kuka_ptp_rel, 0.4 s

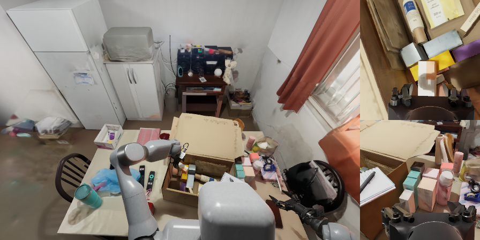R joints 42 -55 -66 123 55 -34 -51, 294 -456 305, 75 30 -60, 36 -93 -2, 89. L joints 119 70 -62 -91 -44 3 39, 524 109 176, 11 -18 -98, -83 52 -19, 63. Camera -67 71 1271, 70 4 -72, 5 -100 -2

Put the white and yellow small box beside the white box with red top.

L: PTP_REL {A1 3.61, A2 1.18, A3 0.12, A4 1.77, A5 0.69, A6 0.30, A7 -2.19}
L: GRIP(63.2)
